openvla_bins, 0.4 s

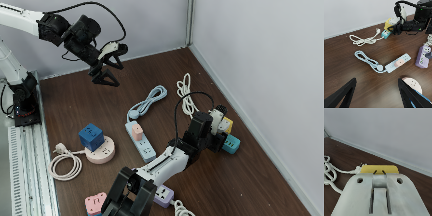R 194 78 1080, 58 -19 80, 76 47 -44, 60. L -149 -111 1050, 72 51 48, -5 72 -69, 87. Camera 896, 0 -69 -73

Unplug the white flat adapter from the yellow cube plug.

104 137 119 128 149 152 53 128 128 128 128 128 128 240
